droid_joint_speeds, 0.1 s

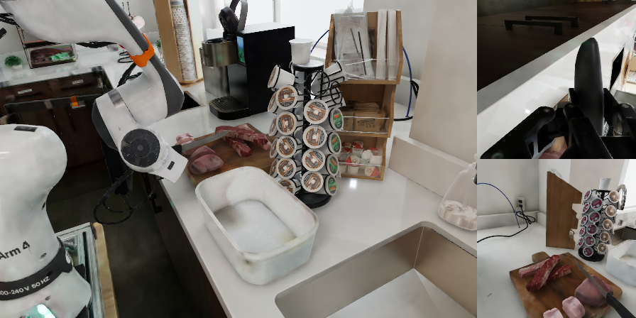R joints 72 -14 -50 -167 109 140 -74, 292 279 85, 15 85 -51, 5 51 86, 28. Camera 199 -550 512, 34 80 -50, 90 -43 -8

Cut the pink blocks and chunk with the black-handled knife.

[0.06, 0.05, -0.01, 0.05, -0.01, 0.00, 0.20, 1.00]
